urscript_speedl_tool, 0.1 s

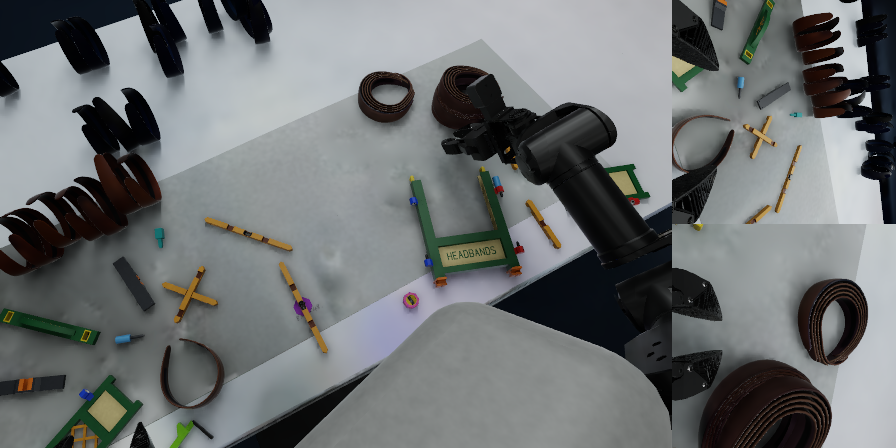R 275 814 554, -28 79 54, 80 -12 59, 30. L -328 647 -49, -14 59 80, 98 0 18, 92. Camera 872, 0 93 38, 100 0 0

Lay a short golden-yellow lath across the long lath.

speedl(in_tool([-0.201, 0.275, -0.091, -0.32, -0.27, 0.98]), a=5) # right
rq_move(171) # right
speedl(in_tool([0.000, 0.000, 0.000, 0.00, 0.00, 0.00]), a=5) # left
rq_move(0) # left
